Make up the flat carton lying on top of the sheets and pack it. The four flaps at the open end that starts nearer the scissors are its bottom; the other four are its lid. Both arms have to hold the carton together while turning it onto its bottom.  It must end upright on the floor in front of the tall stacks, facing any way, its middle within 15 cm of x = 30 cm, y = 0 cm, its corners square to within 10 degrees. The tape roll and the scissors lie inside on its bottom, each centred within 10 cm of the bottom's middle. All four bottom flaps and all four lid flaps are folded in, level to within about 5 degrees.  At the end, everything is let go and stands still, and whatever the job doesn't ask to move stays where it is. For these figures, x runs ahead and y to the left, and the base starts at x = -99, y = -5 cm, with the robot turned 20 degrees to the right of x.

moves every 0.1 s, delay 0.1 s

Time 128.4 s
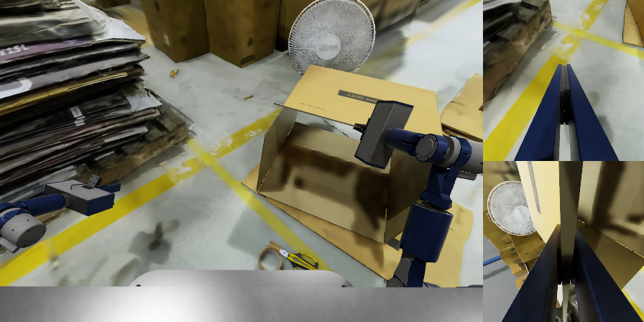C549 R590615387508558581474580446004e583622279 L397663364525567570594500466000e356614241 E500548

R501455503498500500497
R502440504498500500497
R502433505499500501497
R502431506498500501497
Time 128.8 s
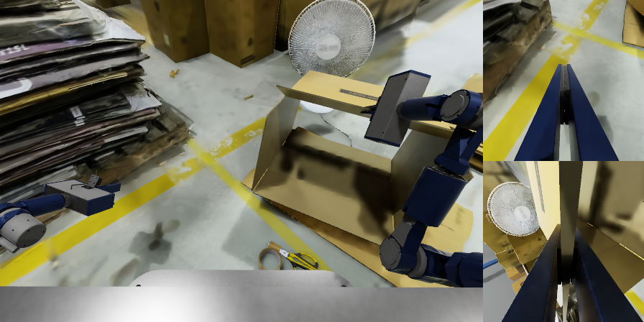C549 R591594388507562578472577442004e581608295 L397663364525567570594500466000e356614241 E500548

R502430506498500501497
R501429505498501501497
R494437505498499500497
R487444505499498500497
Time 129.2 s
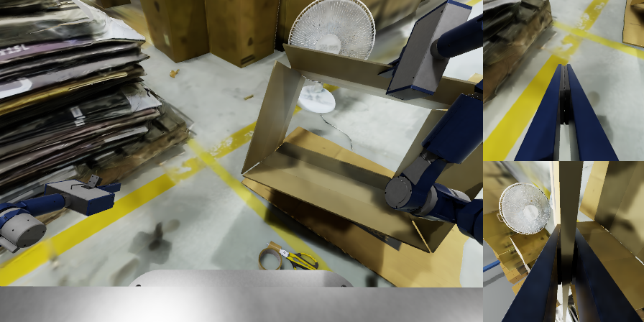C549 R591567390506566575469573439004e578586310 L397663364525567570594500466000e356614241 E500548

R464468506500494500497
R445486507501490500497
R434494506500488499497
R435495506501489500497
